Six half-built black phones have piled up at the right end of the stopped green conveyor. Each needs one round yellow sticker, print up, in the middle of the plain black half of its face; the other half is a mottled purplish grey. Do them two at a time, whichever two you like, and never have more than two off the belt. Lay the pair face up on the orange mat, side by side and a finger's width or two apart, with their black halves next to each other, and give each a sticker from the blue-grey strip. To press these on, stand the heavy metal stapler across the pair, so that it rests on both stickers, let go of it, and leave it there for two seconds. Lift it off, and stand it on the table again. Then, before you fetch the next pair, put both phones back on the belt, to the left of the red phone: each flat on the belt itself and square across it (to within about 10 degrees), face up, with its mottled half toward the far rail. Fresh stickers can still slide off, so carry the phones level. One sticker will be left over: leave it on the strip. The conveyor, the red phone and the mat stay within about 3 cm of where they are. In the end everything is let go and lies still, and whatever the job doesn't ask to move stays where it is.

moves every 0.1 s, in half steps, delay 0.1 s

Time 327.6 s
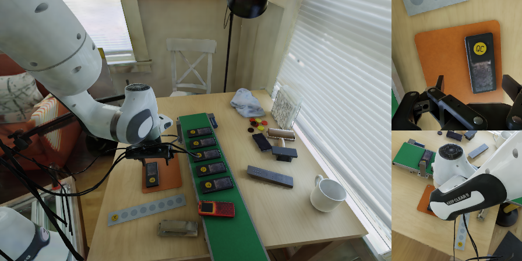C543 R457658365500600495400499493089e426502304

R468542504507472500500
R476540505507482500500
R483534507507490500500
R490528510507496500500
R494522512507498500500
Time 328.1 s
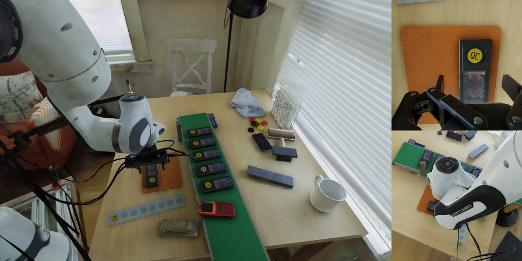C543 R453665364500600495402499481089e430505307

R496514515507500500500
R494512512507500500500
R493512508507500500500
R491512504507500500500
R491510504506500501500
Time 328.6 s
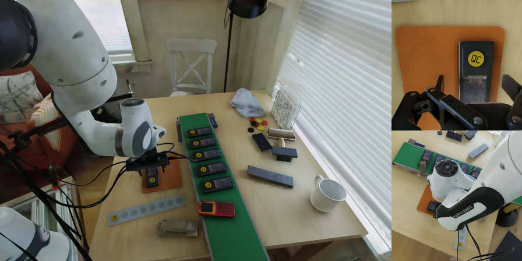C543 R453668363501600495402500481089e432507309

R490506507507500502500
R493502510508500501500
R494498512507500500500
R494498512507500500500
R494498512507500500500
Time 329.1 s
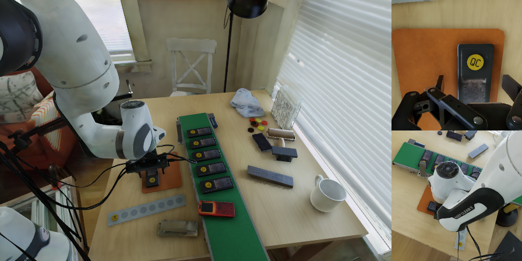C543 R453669363500600496402500481089e433508309

R494498509
R494500505
R494500499
R495500496
R498498497
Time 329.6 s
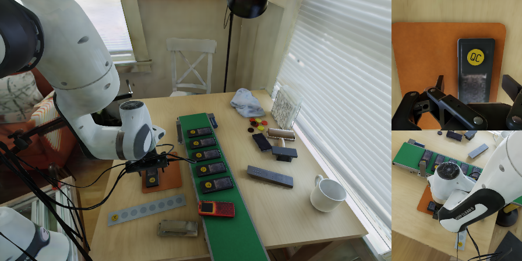C543 R452669364500600499402500481089e433508309

hold
hold
hold
R502498499500500500460
R502498499500500500460
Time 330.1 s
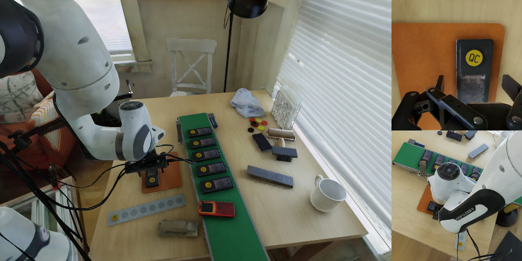C543 R452669364500600499402500481087e433508309

R502498499500500500460
R502498499500500500460
R502498499500500500465
R502498499500500500476
R502498499500500500480
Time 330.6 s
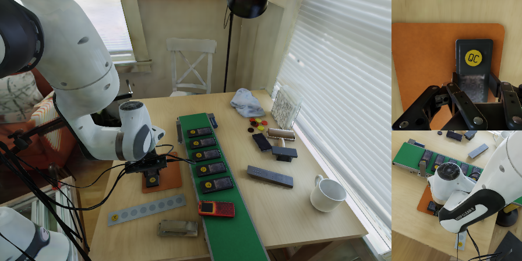C543 R452669364500600499402500481051e433507309

R502498499500500500480
R502498499500500500480
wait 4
R500486500
R498474501
R497456500
R495442496
R511428492497508500490
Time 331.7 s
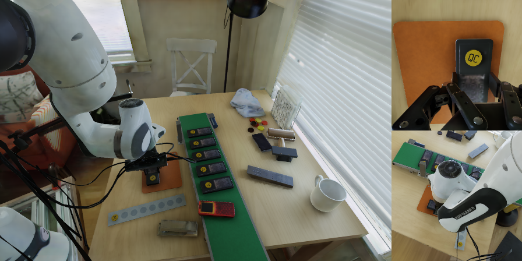C543 R453665366500600500402500482051e430505307

R526420488494518499490
R556416488494532499490
R580418491494540499490
R592434497496540501490
R595450507498536501490
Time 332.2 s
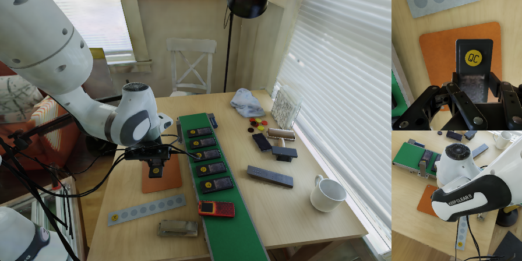C543 R463650364501600499400501503051e422499301

R592464517498532504490
R560480518498522504490
R561492525499526506490
R565504531500530507490
R579510536500536507490
